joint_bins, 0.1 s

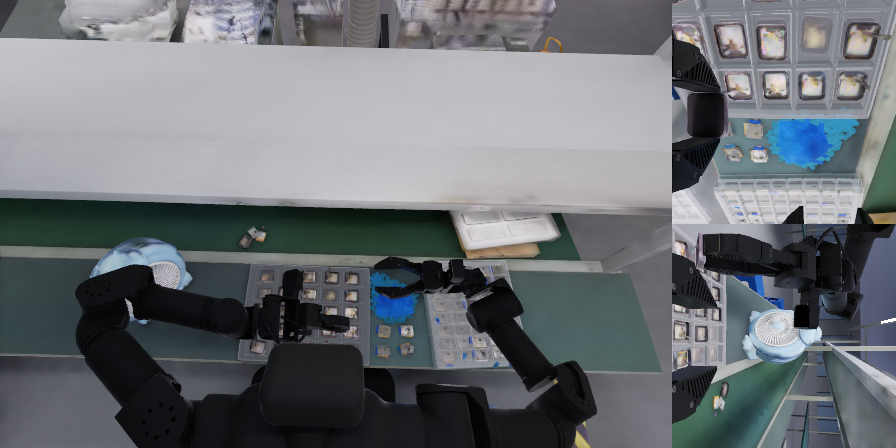R joints 4 -67 20 -103 -56 -18 68, 349 -153 184, 0 99 -11, 100 0 -1, 55. L joints -84 54 -108 -149 154 -10 45, 225 -52 135, 0 -61 -79, 0 -79 61, 45. Camera 68 -34 1157, 41 0 -91, 3 -100 1

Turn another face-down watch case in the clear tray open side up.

128 134 130 128 128 127 128 133 128 142 129 135 127 147 108 91
